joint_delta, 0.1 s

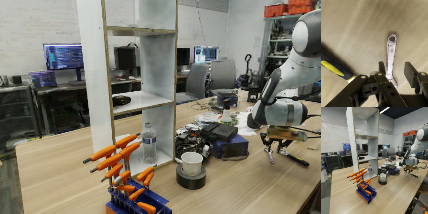R joints -32 41 -14 -109 12 164 3, 459 -511 62, 11 -24 -97, 84 55 -4, 36. Camera 90 445 543, 78 -56 -29, -59 -81 0

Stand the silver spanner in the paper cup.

R499509502507506503496501
